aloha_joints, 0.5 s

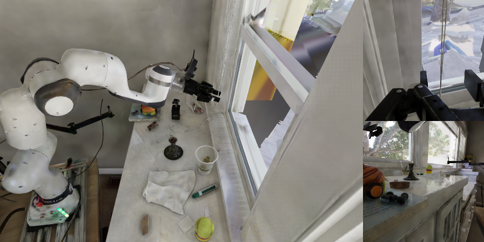R joints -13 17 30 -102 -103 131 -67, 785 63 228, 83 -49 -26, -51 -86 0, 50. Camera 375 -617 753, 24 71 -66, 95 -32 0
[-0.228, 0.291, 0.526, -1.781, -1.796, 2.287, -1.161, 0.57]

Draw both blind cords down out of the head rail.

[-0.214, 0.130, 0.551, -1.890, -1.674, 2.280, -1.201, 0.57]
